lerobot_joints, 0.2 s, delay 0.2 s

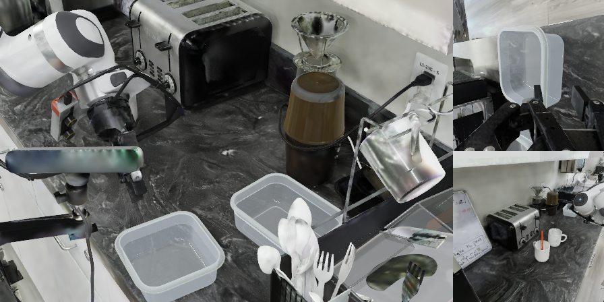R joints 8 14 -28 -138 -76 131 50, 415 -317 84, -11 -80 -59, 7 59 -81, 38. Camera 91 -1063 761, 45 66 -59, 83 -56 0
{"j1.pos": 7.9, "j2.pos": 13.7, "j3.pos": -27.9, "j4.pos": -138.4, "j5.pos": -75.7, "j6.pos": 131.4, "j7.pos": 49.6, "grip.pos": 43}

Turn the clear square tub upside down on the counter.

{"j1.pos": 7.6, "j2.pos": 16.1, "j3.pos": -29.1, "j4.pos": -138.3, "j5.pos": -82.3, "j6.pos": 132.3, "j7.pos": 54.5, "grip.pos": 43}
